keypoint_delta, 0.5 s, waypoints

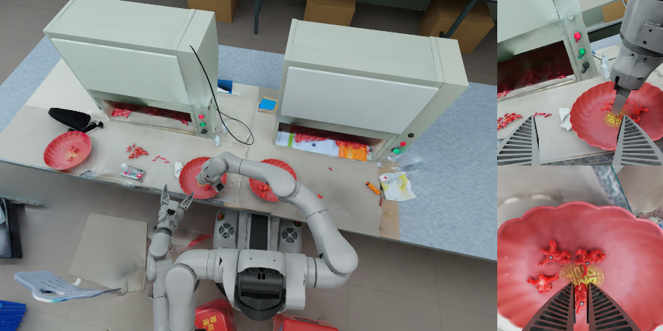R -228 1280 616, -27 91 32, -71 3 -70, 17. L -321 1174 505, 4 38 92, 94 30 -17, 119. Camera 1321, 0 88 48, 100 0 0

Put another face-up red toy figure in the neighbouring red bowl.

R496513500497501496504501503 L500500500
